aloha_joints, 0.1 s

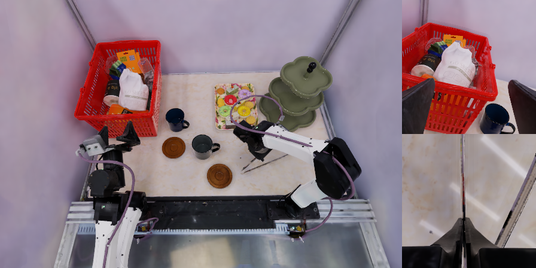R joints 40 86 55 -60 34 93, 223 -198 76, 32 -43 -84, -79 -62 1, 3. L joints -5 5 27 -3 -14 -10, 206 323 345, 94 15 31, 7 -97 25, 86. Camera -170 27 954, 49 3 -87, 0 -100 -4
[-0.095, 0.080, 0.476, -0.049, -0.239, -0.180, 1.00, 0.702, 1.503, 0.957, -1.047, 0.587, 1.626, 0.03]

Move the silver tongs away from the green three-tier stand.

[-0.095, 0.080, 0.476, -0.049, -0.239, -0.180, 1.00, 0.570, 1.316, 0.795, -1.156, 0.562, 1.831, 0.00]
